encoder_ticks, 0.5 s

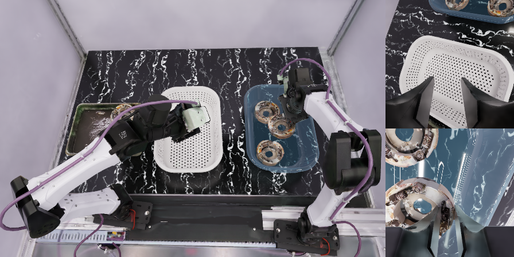R joints 11 103 76 -42 7 -10, 380 -255 97, 38 -5 -92, 30 -94 17, 20. L joints -44 58 57 -28 4 27, 238 85 263, 58 -65 -49, -81 -45 -37, 41. Camera -161 -2 973, 47 10 -88, 13 -99 -4
2174,3222,2916,1574,2124,1940,20,1546,2713,2693,1726,2090,2360,41

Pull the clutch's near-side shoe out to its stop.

2229,3167,3051,1457,2094,1946,0,1546,2713,2693,1726,2090,2360,41
